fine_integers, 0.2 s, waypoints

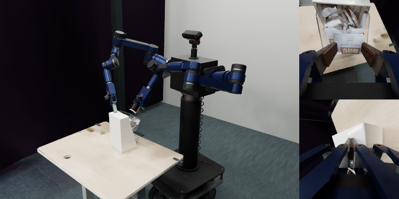R 556 -110 265, 17 62 -76, -19 -74 -65, 0. L 426 -76 234, 59 -10 -80, -5 -99 9, 52. Base. Camera 1345 1295 923, -57 -75 -34, -79 61 0
55625,-10997,26513,-24225,3142,-1156,0,42561,-7644,23380,28875,-237,9407,5230,0,0,0

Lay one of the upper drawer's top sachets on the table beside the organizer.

55614,-10959,26510,-24222,3137,-1155,0,41372,-6007,25588,28945,-290,9169,4874,-1,1,-8
